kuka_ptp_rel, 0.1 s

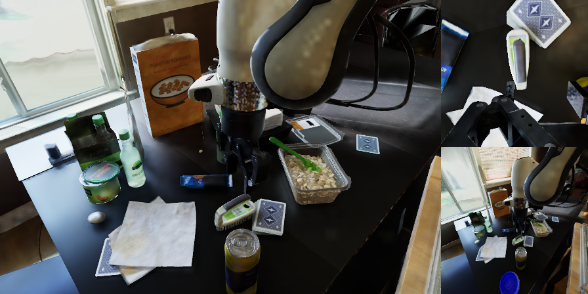R joints 15 9 5 -147 5 157 -50, 425 157 146, -1 5 -100, -91 41 3, 59. Camera 203 503 538, 49 -63 -61, -80 -60 -3

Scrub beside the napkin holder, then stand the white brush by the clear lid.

PTP_REL {A1 0.02, A2 0.83, A3 0.05, A4 0.35, A5 -0.02, A6 0.64, A7 -0.46}
GRIP(58.5)
